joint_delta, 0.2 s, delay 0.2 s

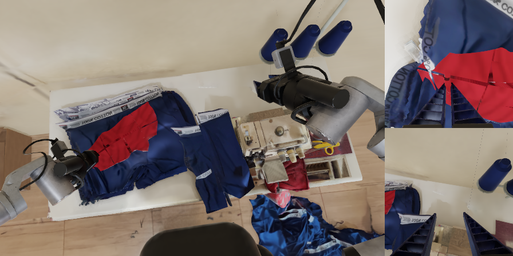R joints -84 -99 68 -117 -84 47 -54, 484 -275 321, 67 21 -71, 26 -97 -4, 49. L joints -64 87 -87 -115 60 42 -8, 364 317 55, 33 -2 -94, 56 -80 21, 10. Camera 189 -27 978, 26 -4 -96, -14 -99 0

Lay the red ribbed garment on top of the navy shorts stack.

R500500500500500500500501 L500500500500500500500517
